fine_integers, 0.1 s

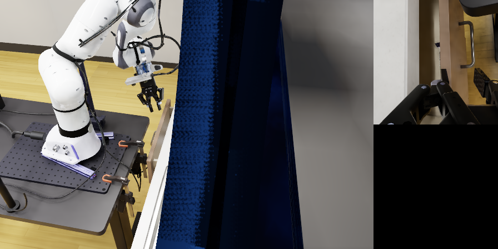R 200 366 188, 36 -45 -82, -92 -1 -39, 40. Camera 572 -828 1223, -13 73 -68, 98 18 0
20007,36618,18797,20014,-21755,9284,3993

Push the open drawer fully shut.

20087,37441,18321,19916,-21825,10068,3972
